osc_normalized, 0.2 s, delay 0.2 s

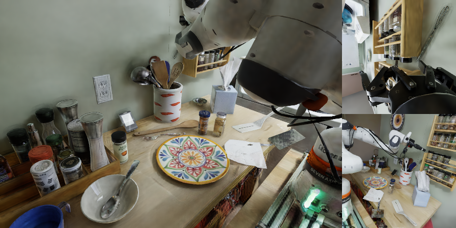R 643 -133 440, 59 -77 -25, 79 61 -1, 65. Camera 24 616 467, 64 -62 -46, -69 -73 3

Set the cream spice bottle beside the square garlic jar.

[0.036, -0.048, -0.006, 0.000, 0.000, 0.000, -0.47]
